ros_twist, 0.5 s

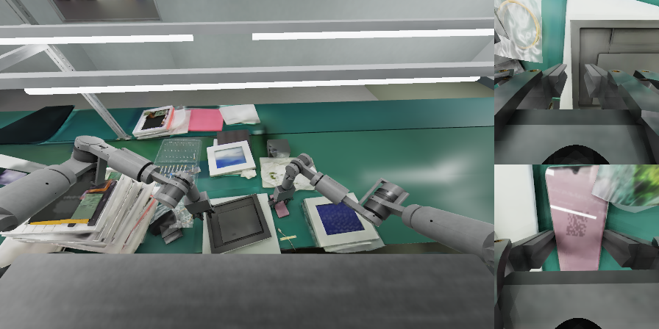R 494 -182 5, 0 1 -100, 29 -96 0, 67. L 389 207 106, 0 0 -100, 28 -96 0, 27. Base. Camera 106 -1 889, 61 1 -79, 0 -100 -1

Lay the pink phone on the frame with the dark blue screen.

right_twist: {linear: {x: -0.071, y: -0.017, z: 0.015}, angular: {x: 0.00, y: 0.00, z: 0.01}}
right_gripper: {position: 0.059}
left_twist: {linear: {x: 0.000, y: 0.000, z: 0.000}, angular: {x: 0.00, y: 0.00, z: 0.00}}
left_gripper: {position: 0.027}
cmd_vel: {linear: {x: 0.000, y: 0.000}, angular: {z: 0.000}}
